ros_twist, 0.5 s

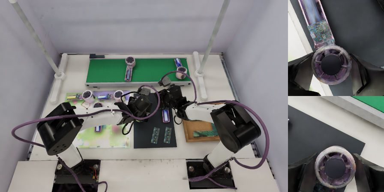R 369 -104 40, 74 35 -57, 47 -88 8, 59. L 268 22 42, 59 -24 -77, -32 -95 5, 59. Camera -113 9 851, 52 0 -86, 2 -100 2

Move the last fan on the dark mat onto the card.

right_twist: {linear: {x: -0.028, y: 0.096, z: 0.016}, angular: {x: 0.00, y: 0.01, z: 0.05}}
right_gripper: {position: 0.018}
left_twist: {linear: {x: -0.062, y: 0.059, z: 0.067}, angular: {x: -0.01, y: -0.01, z: 0.00}}
left_gripper: {position: 0.018}
